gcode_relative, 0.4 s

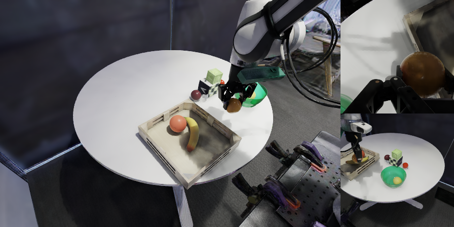R 462 -18 139, -13 10 -99, 41 91 4, 56. Camera 216 478 597, 55 -44 -71, -61 -79 1

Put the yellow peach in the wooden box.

G91 G1 X-16.1 Y75.8 Z-52.4 A-2.7 B-3.8 C11.3 S16.0
